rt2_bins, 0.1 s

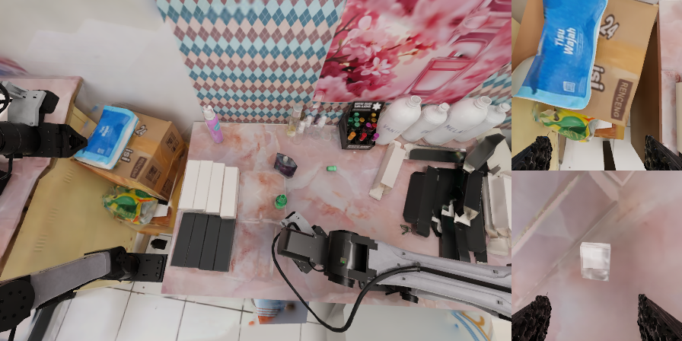R 79 -121 81, 13 11 -99, 65 -76 0, 59. L 274 441 301, 46 0 -89, -1 -100 0, 59. Camera 50 -2 712, 37 3 -93, 4 -100 -2

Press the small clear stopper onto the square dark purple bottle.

0 128 129 127 129 128 128 92 128 128 128 128 128 128 91
